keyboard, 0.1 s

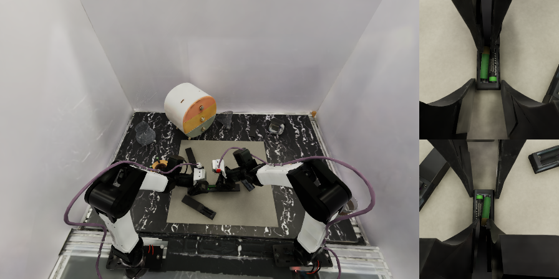R 12 778 355, -86 52 -1, -1 1 100, 10. L -38 795 351, 91 41 1, 1 1 -100, 34. Camera 817, -2 78 62, 100 3 0

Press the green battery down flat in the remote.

R> a3 f2 w1 x4 L> x16
